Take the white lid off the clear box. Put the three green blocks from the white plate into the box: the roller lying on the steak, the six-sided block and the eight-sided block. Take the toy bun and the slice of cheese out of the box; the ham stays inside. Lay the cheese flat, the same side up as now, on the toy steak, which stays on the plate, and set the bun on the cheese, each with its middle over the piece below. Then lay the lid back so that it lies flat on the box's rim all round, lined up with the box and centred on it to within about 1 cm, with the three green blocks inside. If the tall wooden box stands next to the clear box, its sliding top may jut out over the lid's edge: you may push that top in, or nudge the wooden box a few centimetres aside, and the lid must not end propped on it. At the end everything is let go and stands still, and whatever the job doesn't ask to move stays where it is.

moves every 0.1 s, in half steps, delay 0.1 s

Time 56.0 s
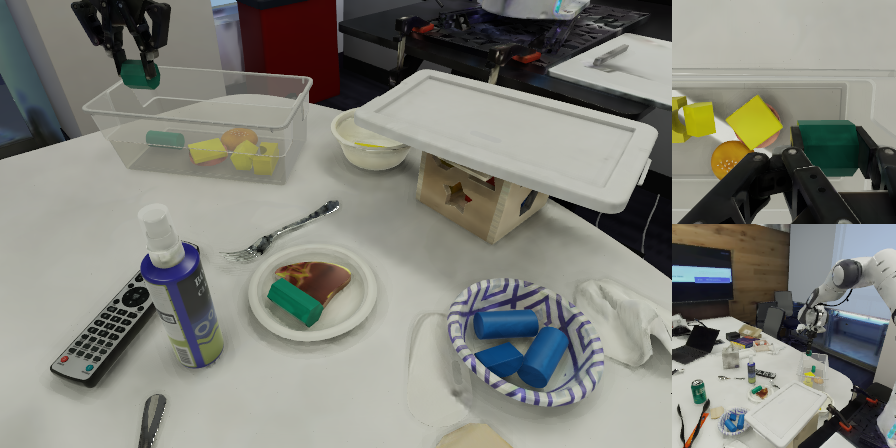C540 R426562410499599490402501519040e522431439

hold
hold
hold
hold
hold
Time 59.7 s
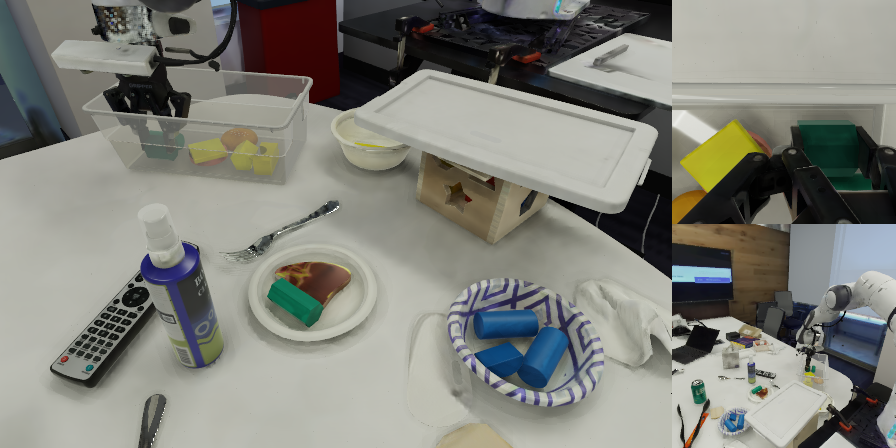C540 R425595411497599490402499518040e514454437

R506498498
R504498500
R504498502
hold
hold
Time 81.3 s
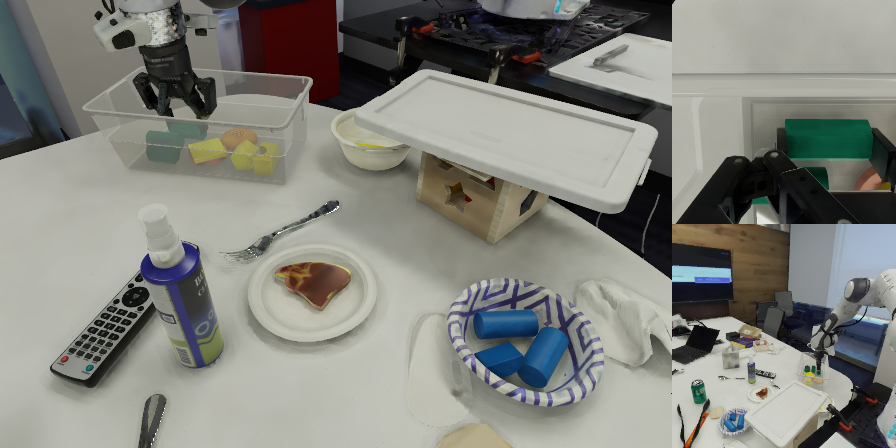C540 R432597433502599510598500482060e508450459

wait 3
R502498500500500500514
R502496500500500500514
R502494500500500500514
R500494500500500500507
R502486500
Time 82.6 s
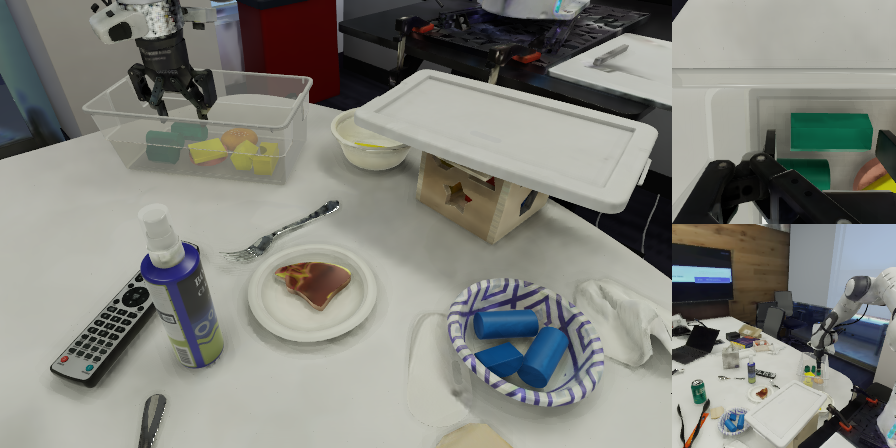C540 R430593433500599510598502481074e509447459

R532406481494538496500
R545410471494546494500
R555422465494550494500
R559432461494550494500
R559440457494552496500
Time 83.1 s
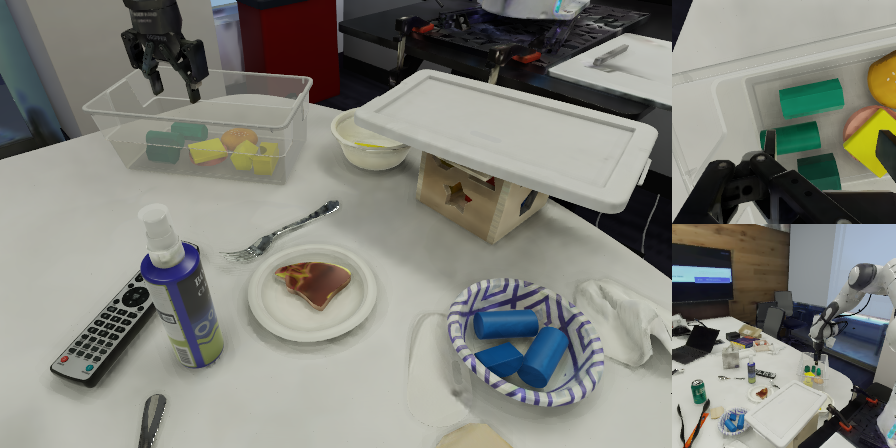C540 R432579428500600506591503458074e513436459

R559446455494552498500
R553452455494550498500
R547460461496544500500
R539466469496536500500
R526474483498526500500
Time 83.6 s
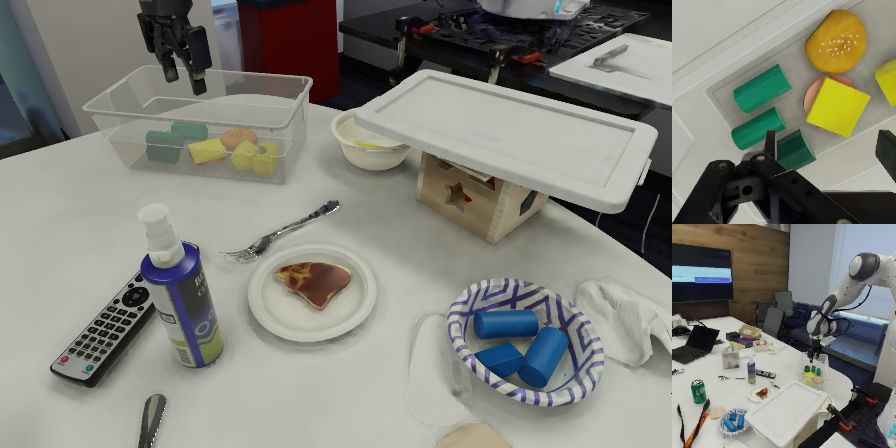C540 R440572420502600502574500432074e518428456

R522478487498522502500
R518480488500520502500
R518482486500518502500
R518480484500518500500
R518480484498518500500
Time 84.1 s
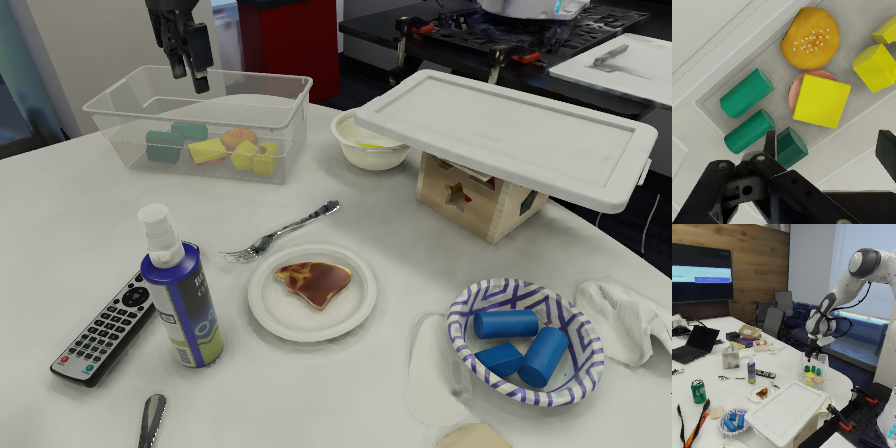C540 R443570417500600501564500423074e520425454

R516480484498518500500
R514482490498512500500
R512486494500508500500
R508488496
R506490498
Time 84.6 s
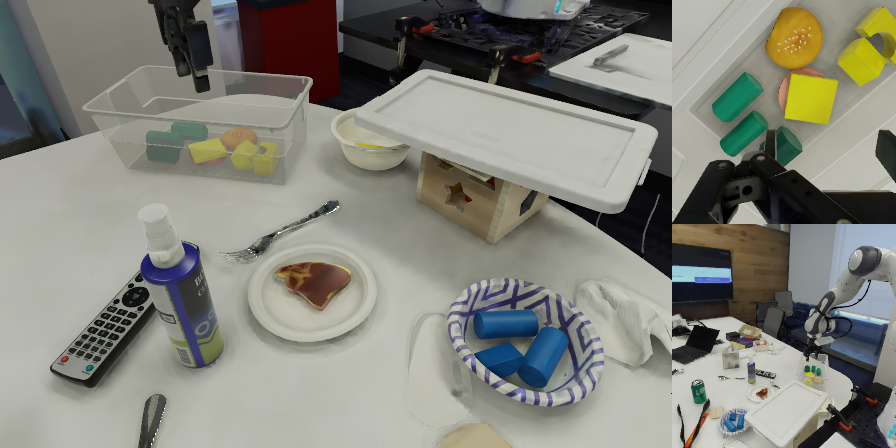C540 R445569415500600500558500418074e522424453

R506490496
R506490496
R506490496
R504492498
R502496500
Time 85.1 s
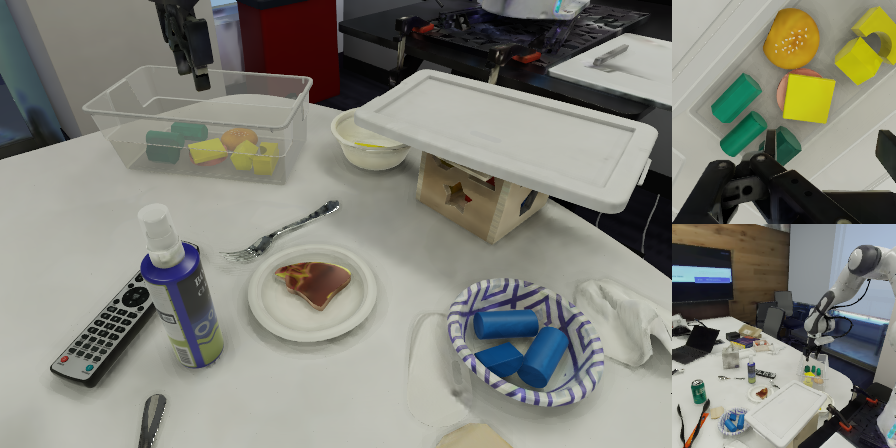C540 R445568415500600500557500418074e522423452

hold
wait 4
R500530500
R500560502
R498588500
R494610498
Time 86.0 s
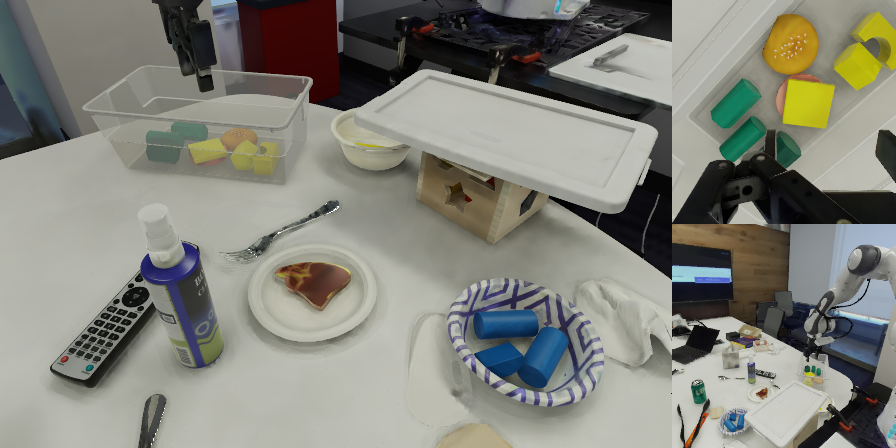C540 R447570415501600501556500417074e522424452

R486600494
R480594491
R476584489
R474564489
R476560489
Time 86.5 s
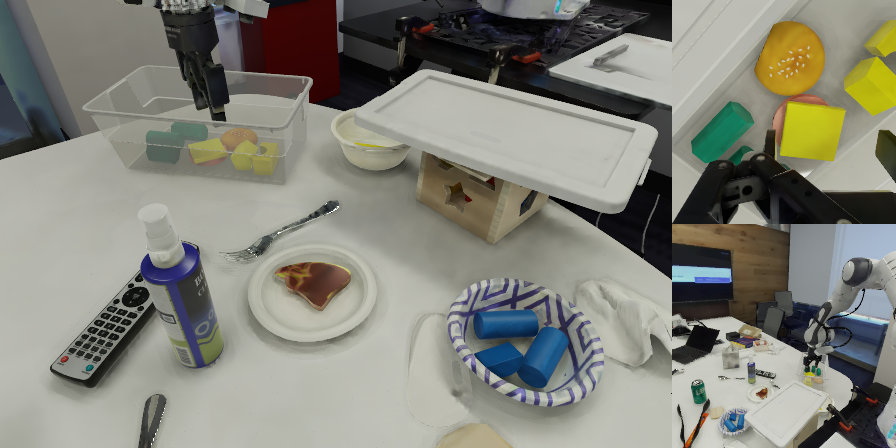C540 R449584416502600500556499417074e517433450

R476554491
R478546491
R480544491
R480542491
R482538492
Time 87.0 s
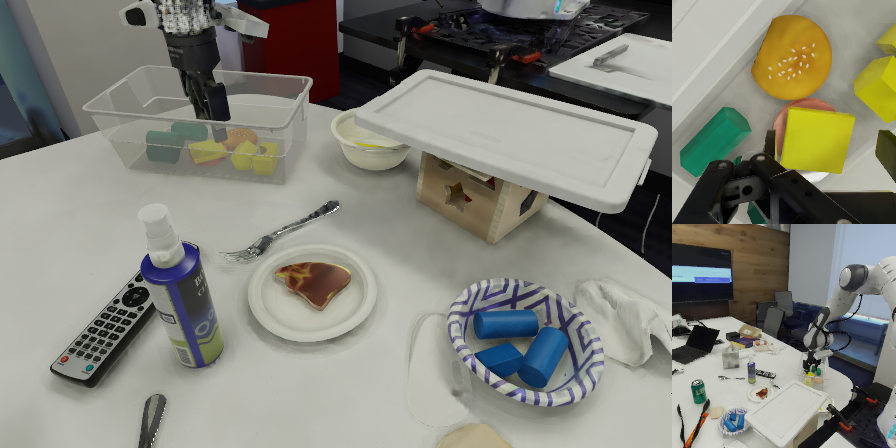C540 R448591416502600500556499417074e515438449

R482536494
R482536494
R482534494
R482534494
R484532494
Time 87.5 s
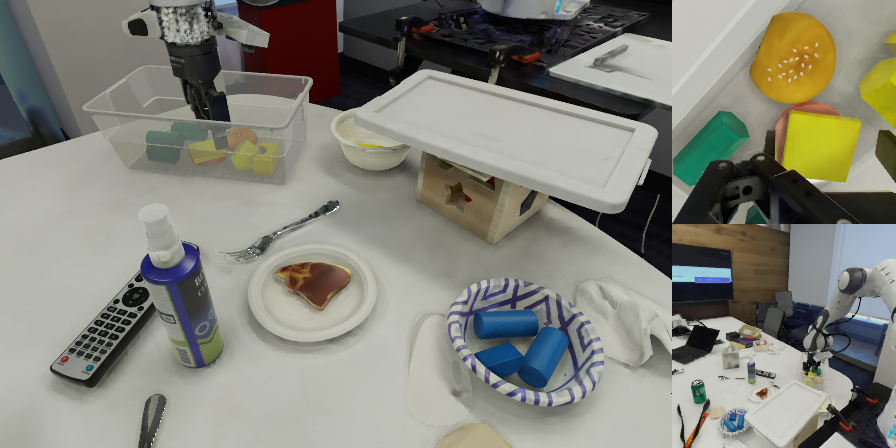C540 R448594416502600500556499417074e514441448

R484530494
R484526494
R484522494
R484520494
R484518494
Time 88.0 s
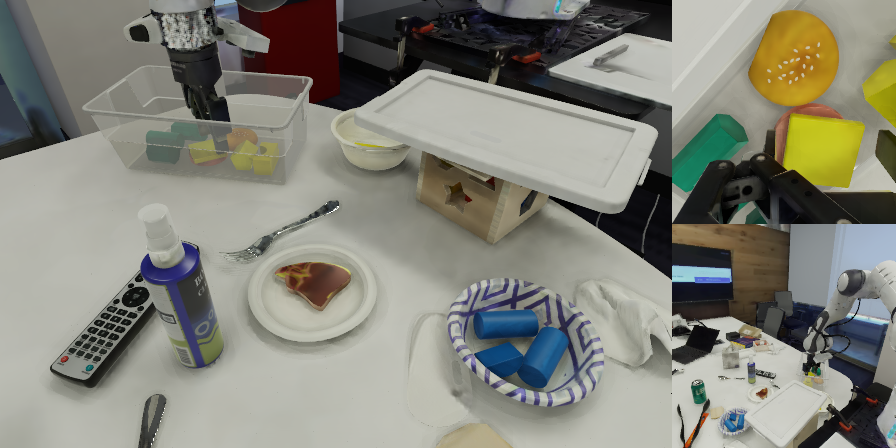C540 R448596416502600500556499417074e513442448

R486516496
R490512496
R494508498
hold
hold
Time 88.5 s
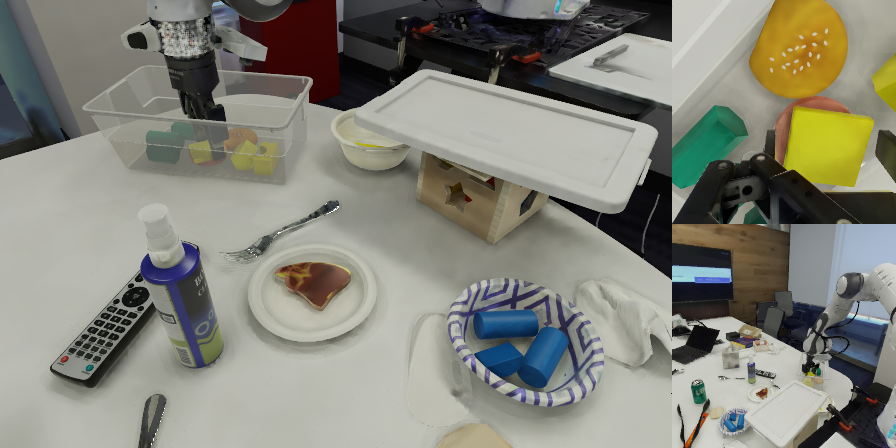C540 R446598415500600500557500418074e512445448

R502496500
R502496502
R502496502
R502496502
R502496502
R502496502
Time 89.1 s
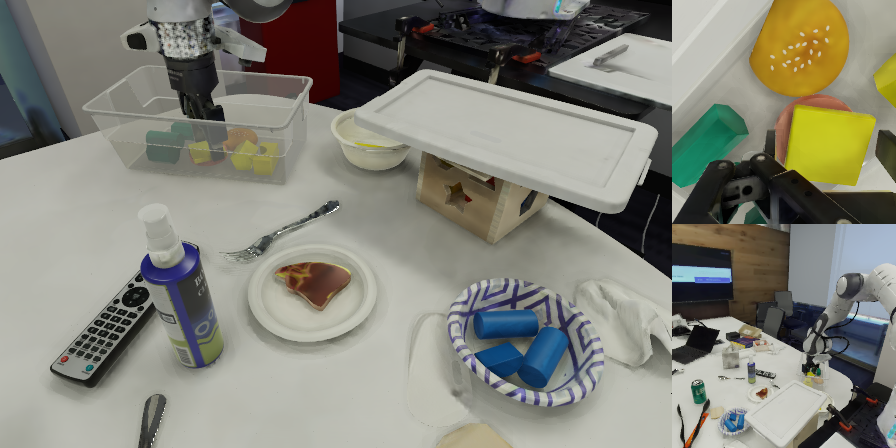C540 R445598415500600500557500418074e512445448

R502496502
R504496502
R504494500500500500460
R504492500500500500460
R504492500500500500460
R504492500500500500460
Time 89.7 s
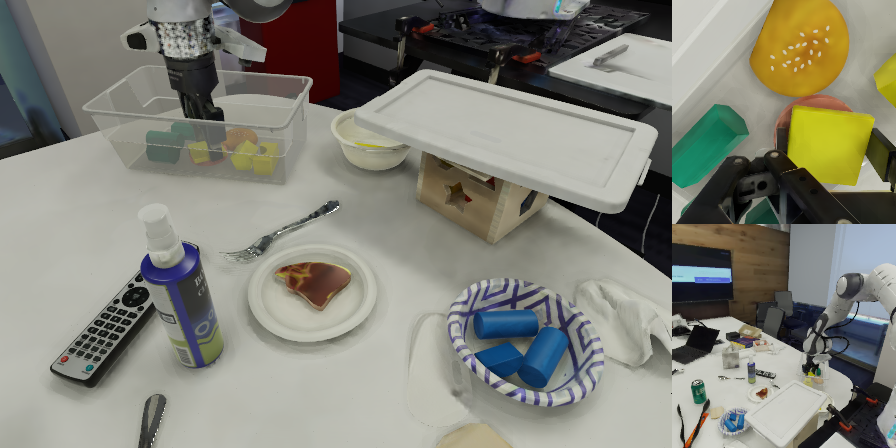C540 R445598415500600500557500418060e512445448

R504494502500500500460
R504494500500500500460
R504494502500500500460
R504494502
R504496500
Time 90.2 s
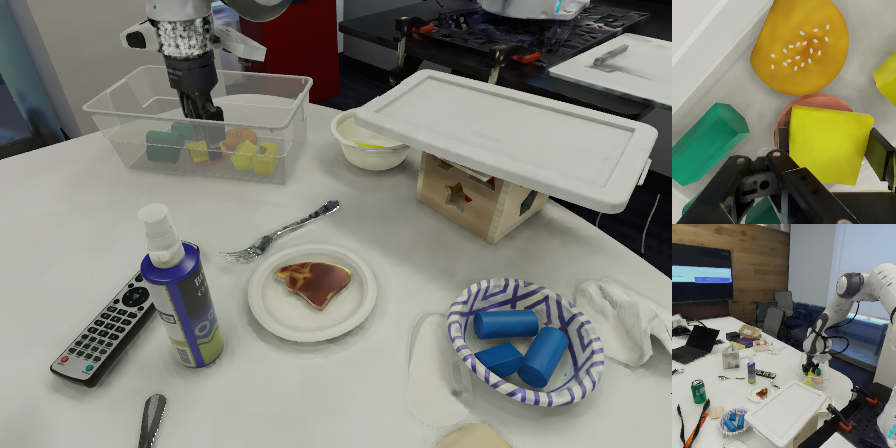C540 R445598415500600500557500418058e512445448

R504498500
hold
hold
hold
hold
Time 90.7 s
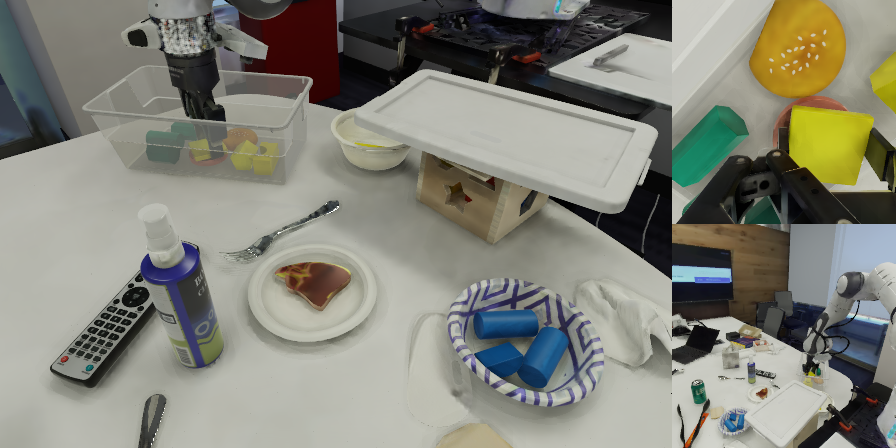C540 R446597415500600500557500418058e513444448

hold
R498492500
R498482500
R498462500
R500446500
R504414502
R510388502
R522368491502494494490
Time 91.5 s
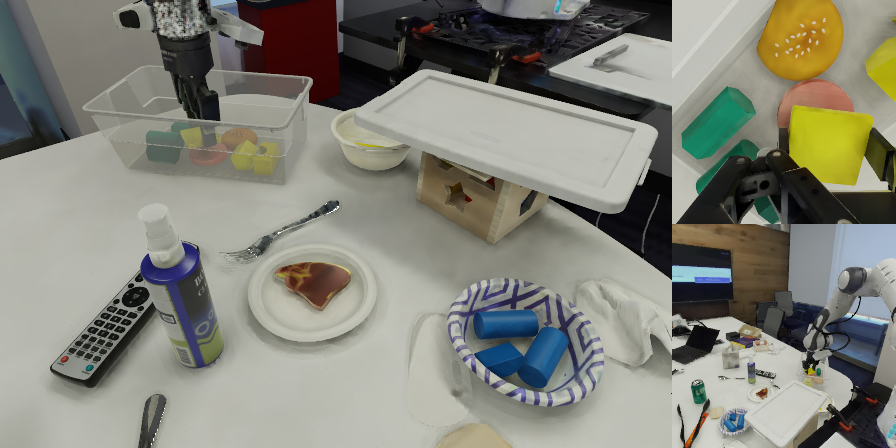C540 R444590415497600500557501418058e515438448

R535356479500490492490
R555366453500486492490
R572380436500482492490
R578412428500480492490
R578440426502480494490
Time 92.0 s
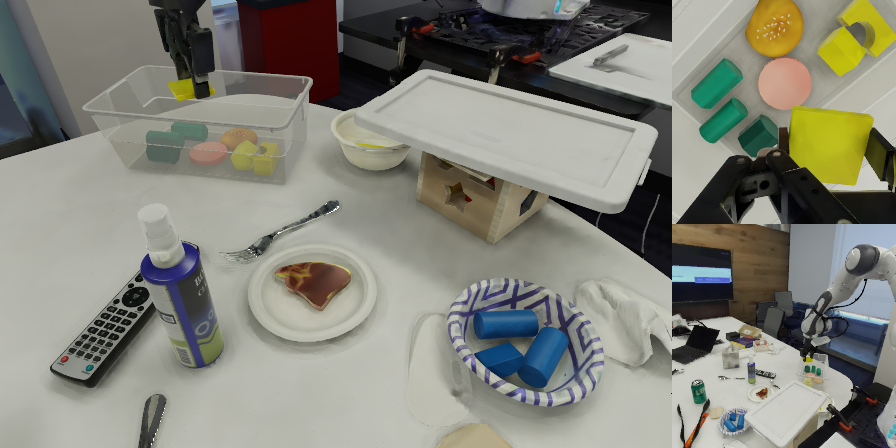C540 R448566407497600499561501421058e524422449

R572458430502480494490
R551476455502486494490
R547484455502488494490
R545486451502488496490
R552486437502486496490
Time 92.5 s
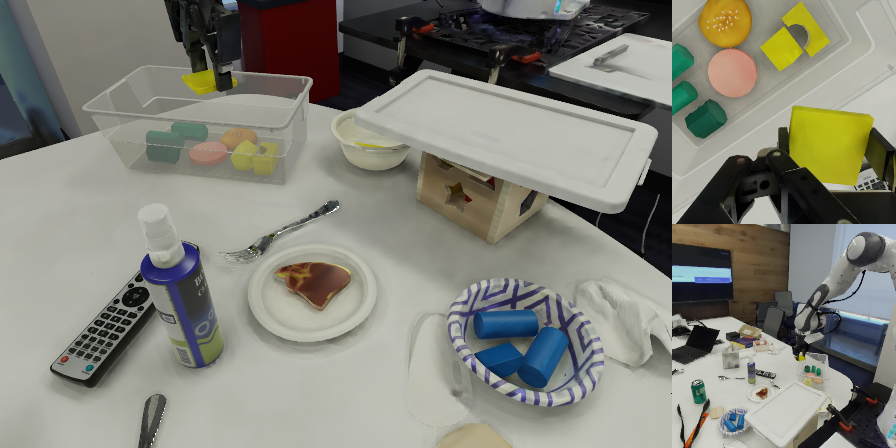C540 R458559395498600499569501428057e530416446

R541488449502488496490
R543490445502488496490
R545492443502486496490
R552494435502486496490
R539496451504490496490
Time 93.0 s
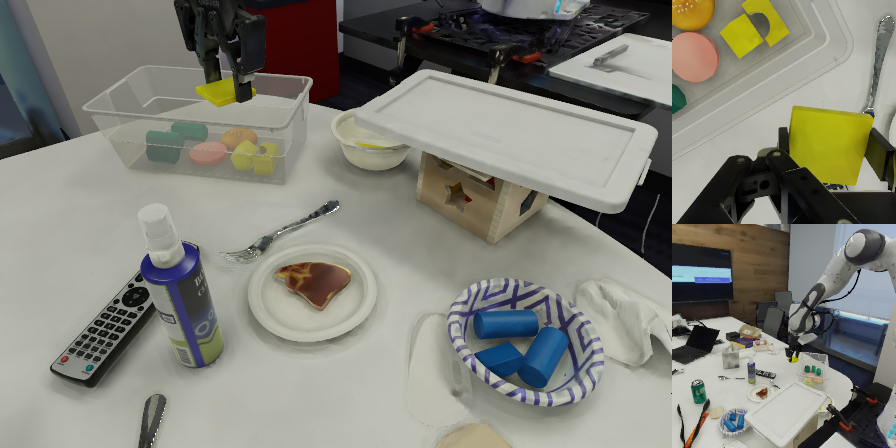C540 R467558382498600499575500434057e533415442

R541498447504488496490
R541502443504486496490
R546504431502486496490
R533504445502490496490
R536510441502488496490
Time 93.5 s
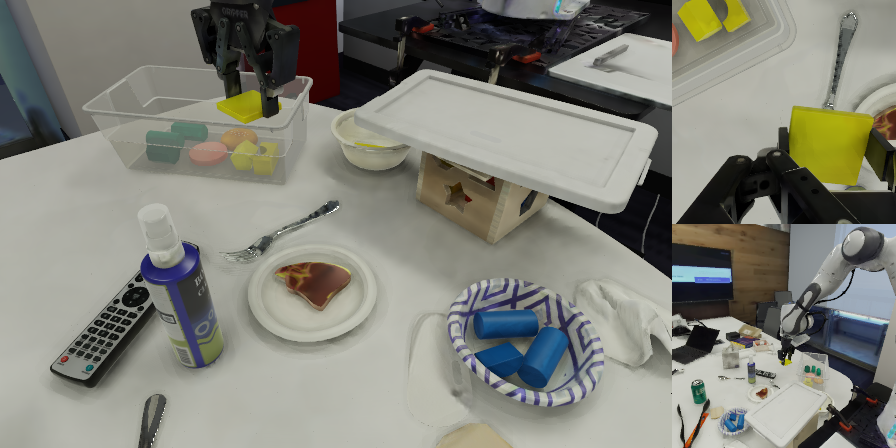C540 R477558371498600499580501441057e536415437

R536516435504488496490
R540520423504486496490
R528520437502490496490
R528522433502488496490
R526526433502488496490
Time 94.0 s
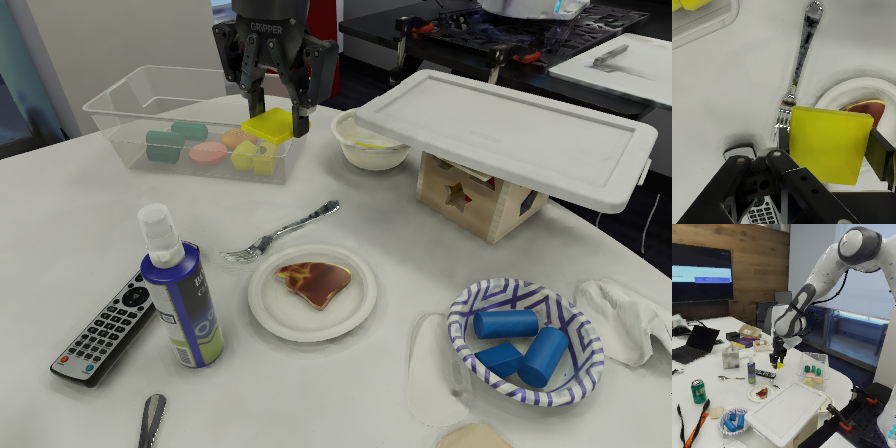C540 R485559361498600499584501446057e538416433

R526526431502488496490
R526526435502490496490
R521524443504492496490
R515522450504494496490
R509520458504494496490
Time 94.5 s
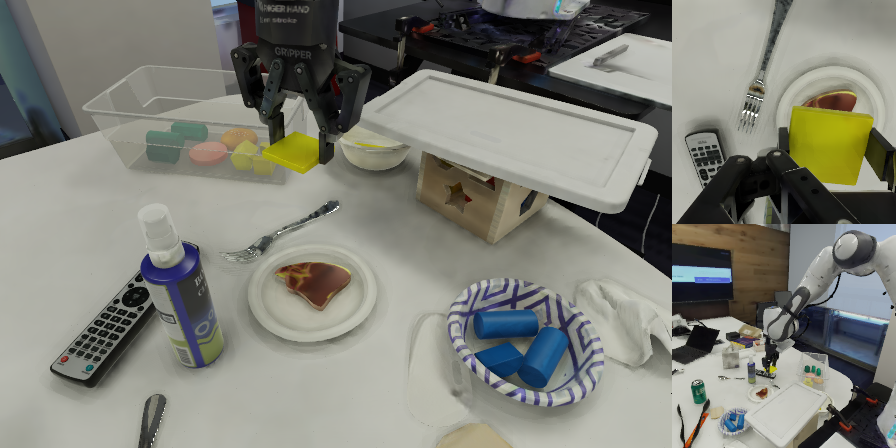C540 R492561351498600499588501453057e539419428

R505518464502494496490
R503518468502496496490
R503516472502496496490
R503516472
R503516472502496496490
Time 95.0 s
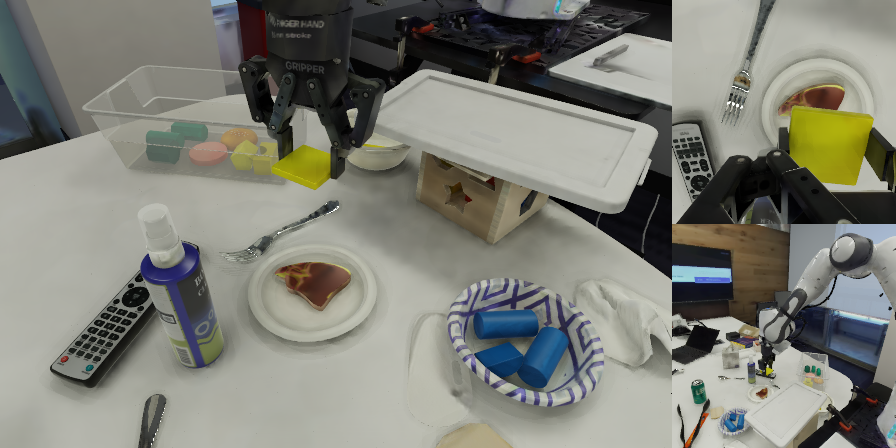C540 R495563347498600499590501456057e539421425

R503516472
R501514478
R496512482
R494510486
R494510488
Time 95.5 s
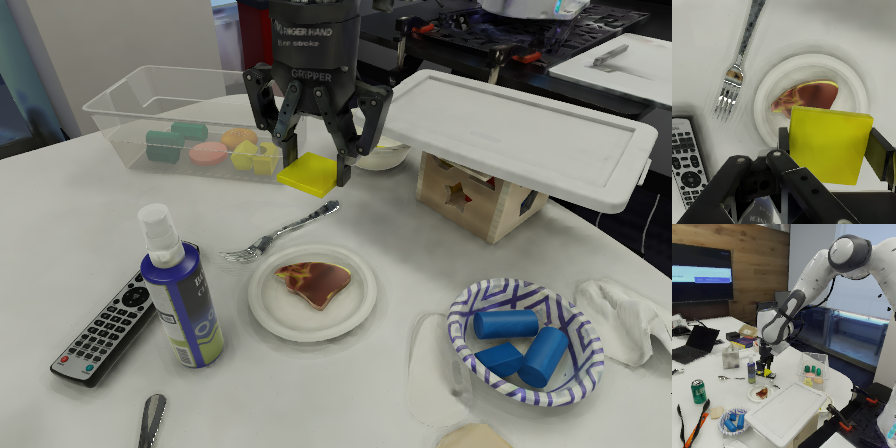C540 R496564344498600499590501457057e539422424

R494510488
R494510488
R494510488
R494508490
R496504496
hold
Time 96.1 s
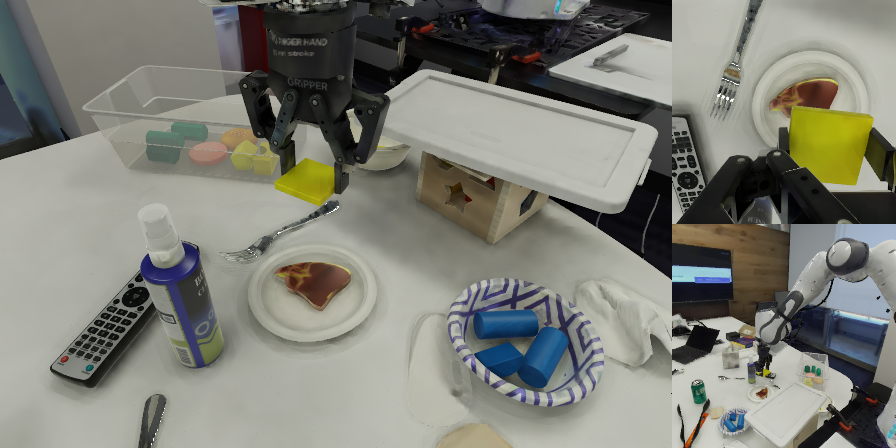C540 R495565343500600500590500457057e538424423

hold
R500496504
R502496504
R502498502
R502498502
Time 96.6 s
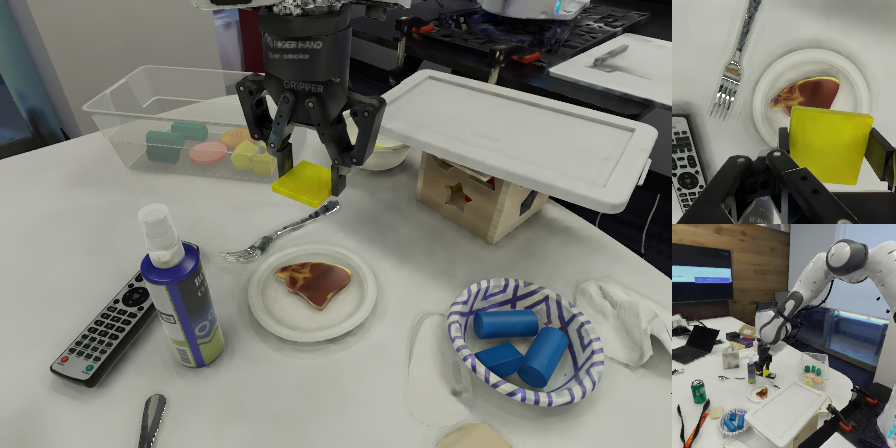C540 R495565343500600500590500457057e537426423

R502498502
R502498504
R502498504
R502498504
R502526504
R502556504
R500584502
R496604498
R488604490
R486598484
R485586480496502506490
